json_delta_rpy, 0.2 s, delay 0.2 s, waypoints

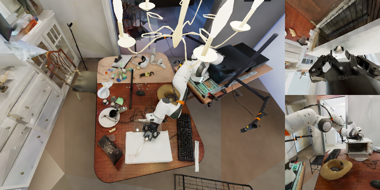R 855 385 219, 59 35 -73, -50 87 1, 57. Camera 991 578 1195, -24 -49 -84, -90 43 0

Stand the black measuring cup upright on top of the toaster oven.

{"arm": {"position": {"x": -21.2, "y": -14.6, "z": 50.4}, "rotation": {"roll": -4.0, "pitch": -2.3, "yaw": 2.7}, "grip": 0.64}}
